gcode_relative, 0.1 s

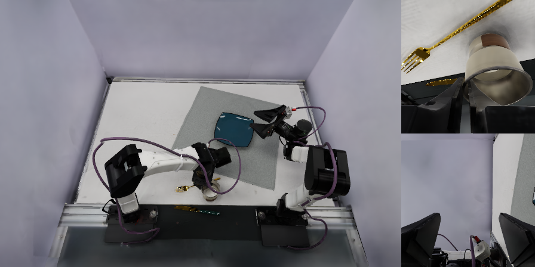R 356 -200 200, 68 73 -2, 0 -2 -100, 81. L 104 21 75, 9 -4 -100, -25 -97 2, 5. Camera -178 33 962, 52 0 -86, 1 -100 1

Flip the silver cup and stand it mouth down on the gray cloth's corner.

T1 G91 G1 X-3.8 Y9.4 Z0.4 A0.1 B-0.2 C1.5 S81.6
T2 G91 G1 X-2.1 Y1.7 Z12.3 A0.0 B0.5 C-0.3 S0.0
